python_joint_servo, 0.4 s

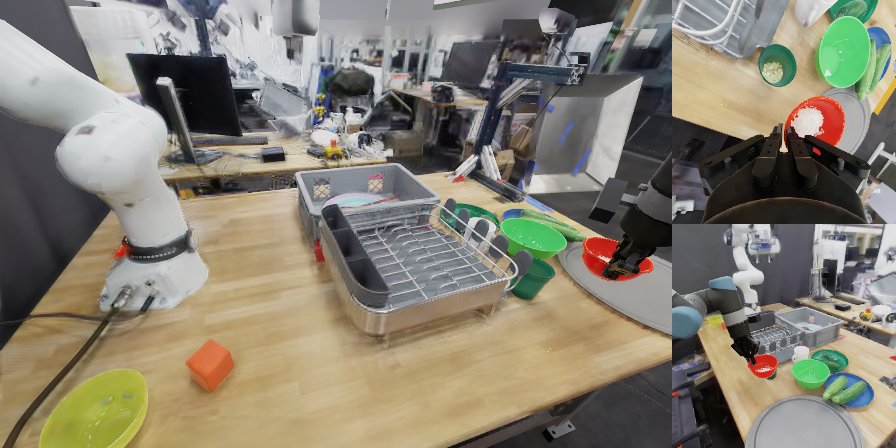R joints -197 -90 138 -150 -101 -48, 416 -37 152, 13 -23 -96, 48 -84 27, 6. Camera 196 577 500, 80 -24 -55, -28 -96 1
arm.servo_j([-3.442, -1.563, 2.411, -2.620, -1.759, -0.836])
arm.gripper.move(0.006)

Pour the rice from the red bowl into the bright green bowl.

arm.servo_j([-3.443, -1.561, 2.412, -2.626, -1.758, -0.837])
arm.gripper.move(0.000)
